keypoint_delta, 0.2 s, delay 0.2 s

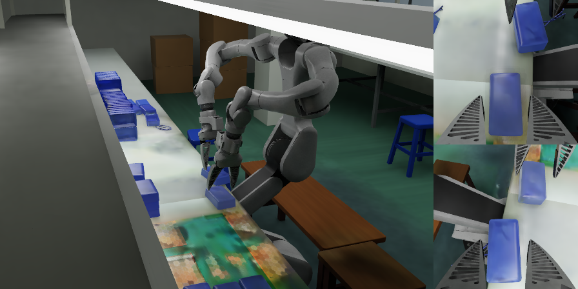R -4 790 1902, 15 93 -34, -88 -4 -48, 91. L 16 790 1696, -18 95 24, 92 8 38, 92. Camera 854, 0 34 94, 100 0 0

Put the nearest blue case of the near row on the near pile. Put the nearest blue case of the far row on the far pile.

R505503501496499497504500501 L498499500493499500501498503
